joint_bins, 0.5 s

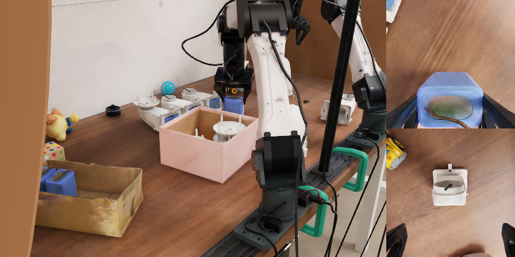R joints -29 131 139 -88 0 0, 400 -480 198, 14 -8 -99, -50 -87 0, 92. L joints -43 122 100 -52 5 20, 341 -85 101, 14 -26 -96, -89 -46 -1, 57. Camera -289 807 480, 61 -69 -40, -75 -66 -1

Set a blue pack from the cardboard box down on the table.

128 128 128 128 128 128 251 128 129 117 141 128 128 42
